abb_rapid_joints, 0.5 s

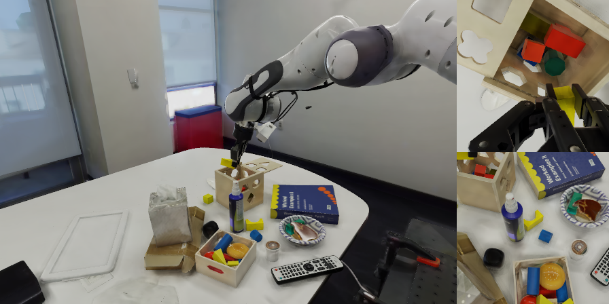R joints -19 64 -2 -62 13 139 -47, 781 -259 179, 25 4 -97, -30 95 -4, 24. Camera 155 523 610, 60 -71 -36, -77 -64 -3
MoveAbsJ [-18.8,64.5,-1.9,-62.0,12.6,138.6,-47.0], vmax, fine, tool0;
g_MoveTo 24.3;

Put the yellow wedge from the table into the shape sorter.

MoveAbsJ [-18.9,76.5,-1.7,-51.5,12.7,140.9,-46.6], vmax, fine, tool0;
g_MoveTo 0.0;
